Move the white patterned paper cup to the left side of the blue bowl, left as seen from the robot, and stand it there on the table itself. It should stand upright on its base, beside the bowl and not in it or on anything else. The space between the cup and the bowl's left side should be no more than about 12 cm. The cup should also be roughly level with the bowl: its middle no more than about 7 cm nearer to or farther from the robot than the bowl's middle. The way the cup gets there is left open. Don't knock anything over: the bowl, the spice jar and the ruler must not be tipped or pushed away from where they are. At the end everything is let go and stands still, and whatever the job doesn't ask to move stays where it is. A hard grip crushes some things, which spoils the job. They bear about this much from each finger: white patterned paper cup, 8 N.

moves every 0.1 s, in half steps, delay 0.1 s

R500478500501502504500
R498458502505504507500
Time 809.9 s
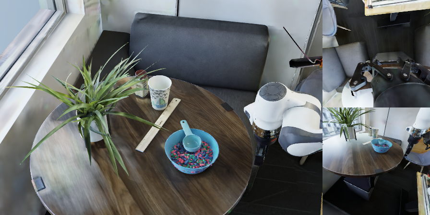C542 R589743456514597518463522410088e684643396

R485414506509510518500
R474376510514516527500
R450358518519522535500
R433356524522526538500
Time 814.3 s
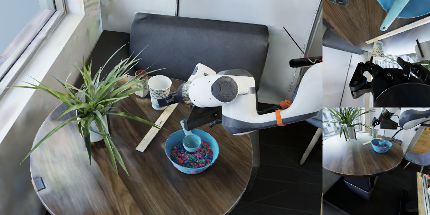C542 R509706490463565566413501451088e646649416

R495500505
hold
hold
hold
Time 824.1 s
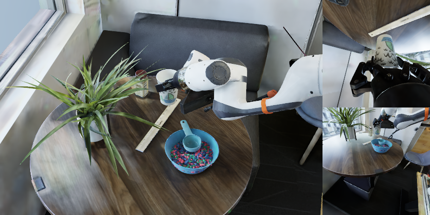C542 R508708510462564566414502448083e641653424

R577470435
R578468431500494502500
R575468433
R570468426500494500500
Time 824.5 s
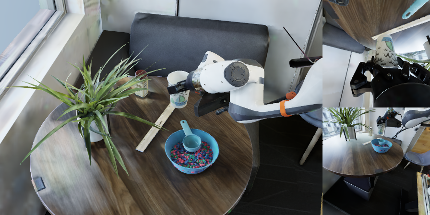C542 R518703501460565565415500447083e651647416

R565468421500492500500
R559468422500492500500
R550470417500492500500
R540472411502492500500
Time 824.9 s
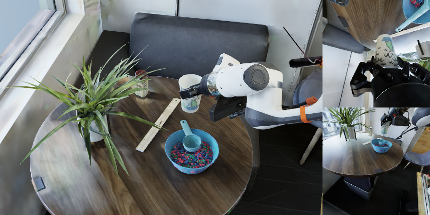C542 R527699491458565564416500445083e661644406

R531474408502492502500
R521478404502492500500
R513480403500494500500
R507482406500494500500
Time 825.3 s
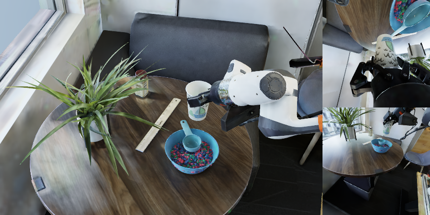C542 R531696477455564562419500442083e669642399

R497486406
R488488407500498500500
R484490410
R476492411498500502500
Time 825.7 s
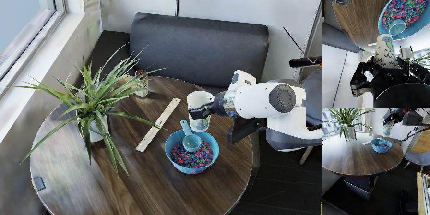C542 R530695463453564561421501438083e673642394

R469492412498500502500
R467492416498500502500
R463490415500500502500
R459486414500500502500
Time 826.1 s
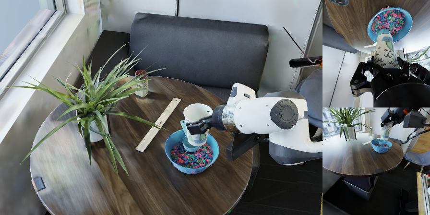C542 R527696449452565559423501436083e674643392

R457482416
R451480415500500502500
R446482417499498504500
R442484420
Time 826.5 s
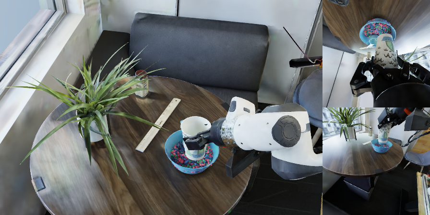C542 R525697435451565558424501435083e674643390

R440490420499498504500
R436492419
R436492419500500502500
R434498419500498502500
